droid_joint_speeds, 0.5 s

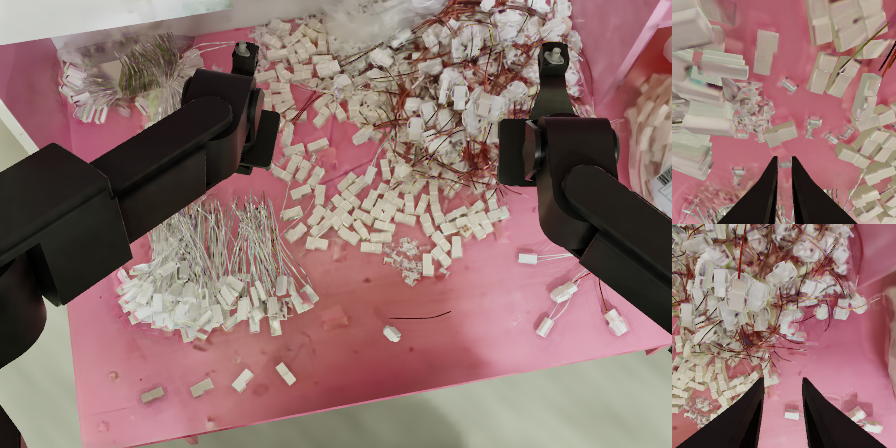R joints -53 35 69 -89 -65 -48 63, 526 -207 113, 37 2 -93, 2 -100 -1, 29. L joints 61 -15 -86 56 79 34 -66, 543 122 29, 4 2 -100, -14 -99 -3, 10. Camera 117 -10 1053, 33 1 -95, 3 -100 0

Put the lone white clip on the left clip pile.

[0.00, 0.00, 0.00, 0.00, 0.00, 0.00, 0.00, 0.70, 0.11, -0.12, -0.20, 0.18, -0.20, -0.53, 0.06, 0.92]
